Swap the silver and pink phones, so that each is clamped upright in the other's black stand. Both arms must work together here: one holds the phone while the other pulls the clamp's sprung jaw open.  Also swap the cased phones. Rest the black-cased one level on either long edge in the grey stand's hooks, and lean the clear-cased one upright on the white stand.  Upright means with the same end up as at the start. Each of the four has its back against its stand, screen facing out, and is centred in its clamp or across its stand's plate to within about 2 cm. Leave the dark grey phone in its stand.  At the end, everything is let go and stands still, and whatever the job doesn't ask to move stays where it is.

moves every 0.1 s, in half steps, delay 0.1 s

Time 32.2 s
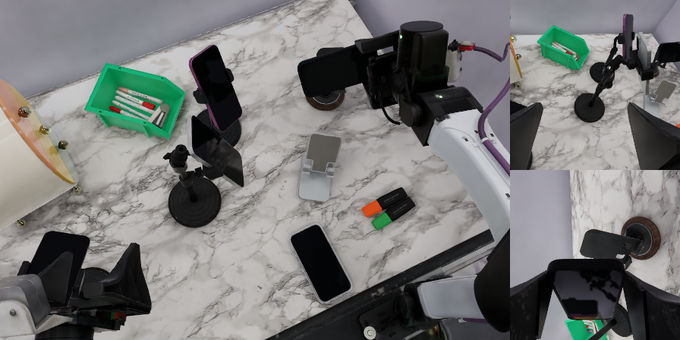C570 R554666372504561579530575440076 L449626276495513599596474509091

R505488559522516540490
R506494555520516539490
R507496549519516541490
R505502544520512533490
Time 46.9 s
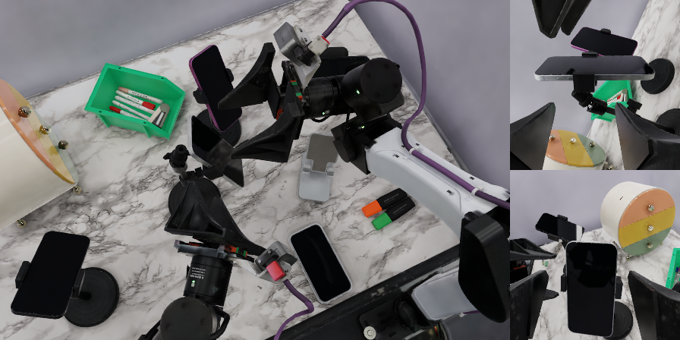C570 R490633320403486479477522595090 L484643299520498598549587491065

R465512520493506497500
R468510523493508497500
R468510523492506499500 L500504500
R469510521493506497500 L500504500
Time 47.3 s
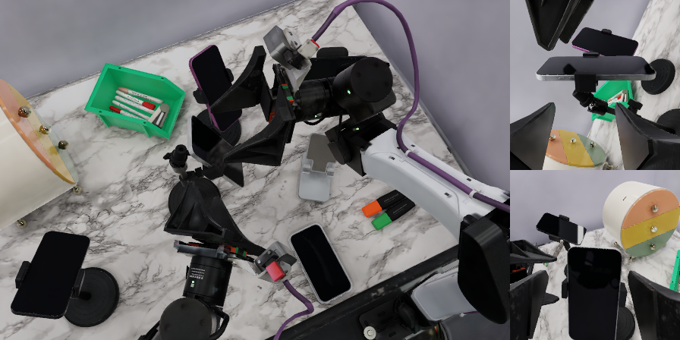C570 R487633318403486479476521595090 L484643299520498598549587492065

R478510521493506497500
R487512519495506498500 L500504500
R490510522495506498500
R490510522495506498500
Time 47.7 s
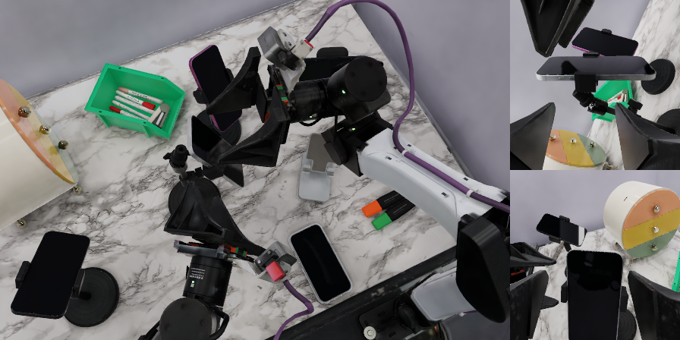C570 R486633318403486478476522594090 L484643299520498598549587492065

R489510519495506498500
R489510519495506498500
R489510519495506498500
R490510522495506498500
R489510519495506498500
R490508517495504498500
R493506510
R498500505
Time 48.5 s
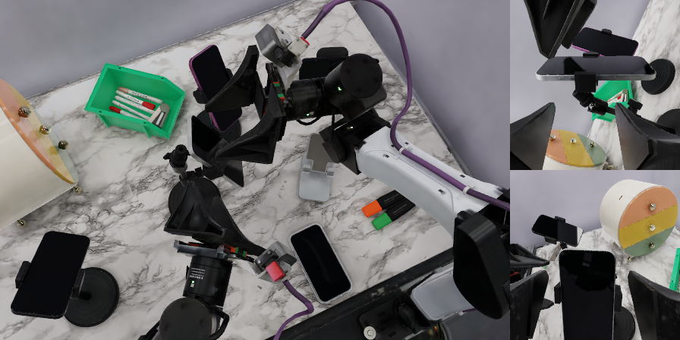C570 R485634320403487481478525594090 L484643299520498598549587492065

hold
hold
hold
hold
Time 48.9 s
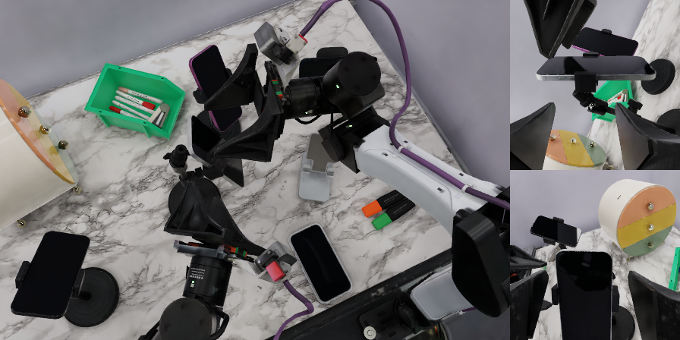C570 R485634321403487481479525594090 L484643299520498598549587492065

hold
L504496517501502498500
L507490529503502497500
L507486534
L512486538504502495500
L511486533504504495500
L510488531504504495500
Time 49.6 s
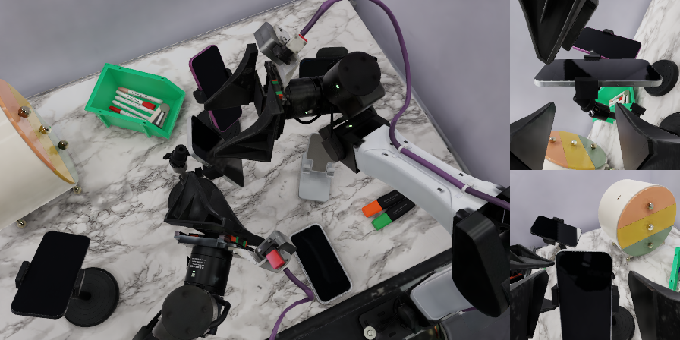C570 R485634321403487481479525594090 L484643303519498598549587492065

L509490528504502495500
L509490528504502495500
L510488522504502495500
L508492512
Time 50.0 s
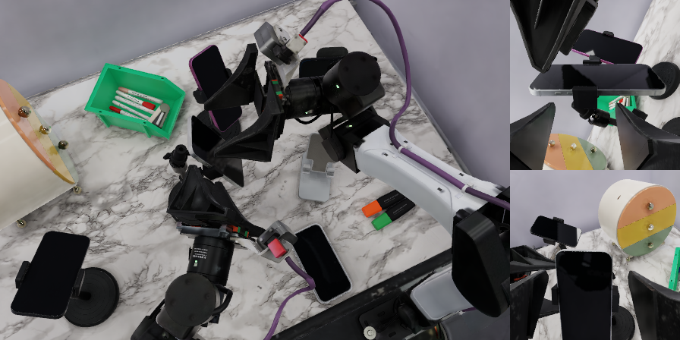C570 R485634321403487481479525594090 L485643306519499598549587492065

L505496504502502496500
L506498501
L506498501
L506498501
L504498502
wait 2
L504500502
L504498502
L504500502
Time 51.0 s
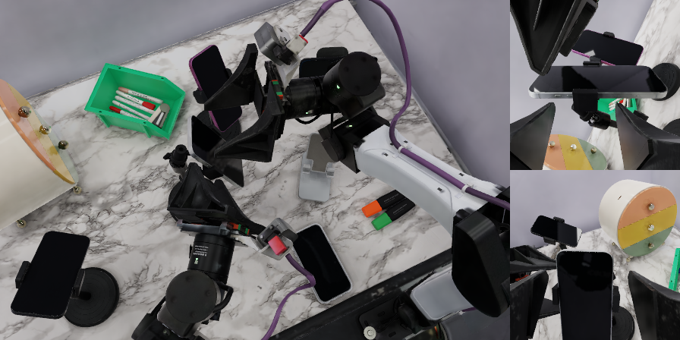C570 R485634321403487481478525594090 L485643307519498598549587492065

L504502502
L504502502
L502504501
L502506501
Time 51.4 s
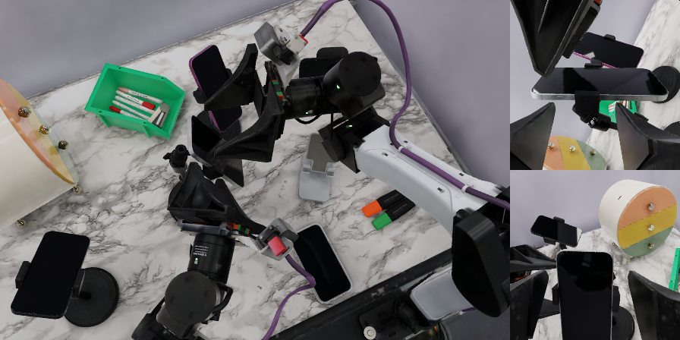C570 R485634321403487481478525594090 L485643307520497598550586493065

L502504501
L500504500
hold
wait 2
L500502500499500502460
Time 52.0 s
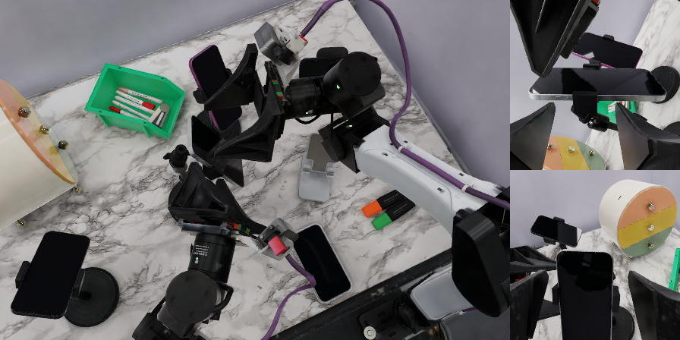C570 R485634321403487481478525594090 L485643307520497598550586492065

L500502500499500502460
L500502500499500502460
L500502500499500502474
L500500500499500502478
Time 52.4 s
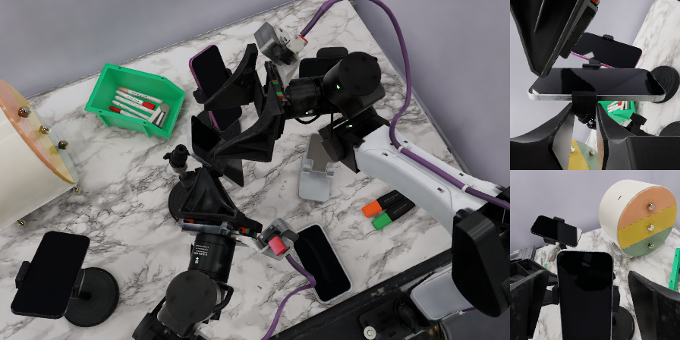C570 R485634321403487481478525594090 L485643307520498598550586492023

L498500499499500502478
L500500500499500502478
R485504500
R471506500497502497500
R462508496
R457506494498504495500
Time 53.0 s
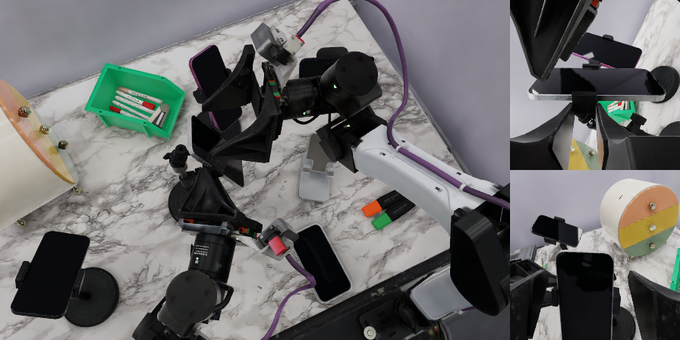C570 R483635320403487480477525594090 L485643307520498598550586492023

R460506496499506497500
R463504499499506497500
R468506503499506497500
R475506507499506497500
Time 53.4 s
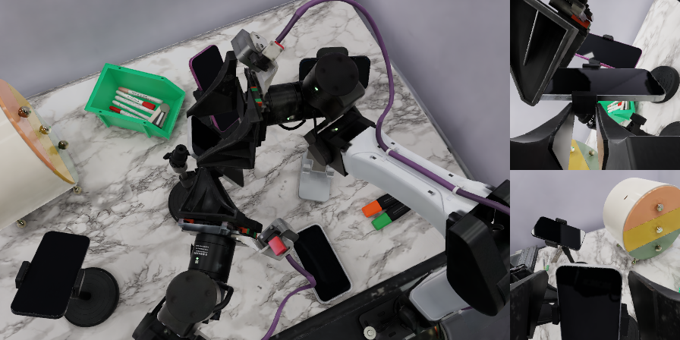C570 R477635317403489478476526594090 L485643307520498598550586492023

R479504504500506500500
R480502500
R481500498
R489500500
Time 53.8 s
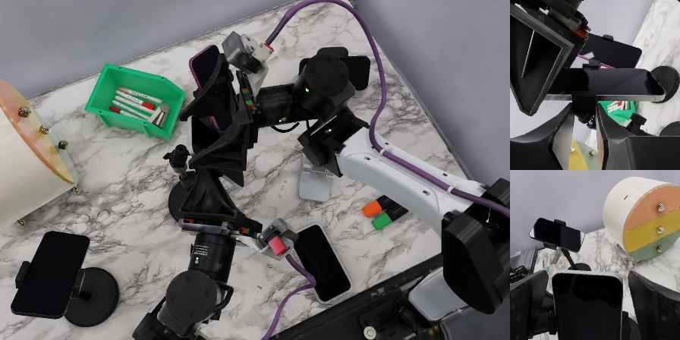C570 R475635317403489479477527594090 L485643307520498598550586492023

R499500502
R502500505
R502500505
R502502505
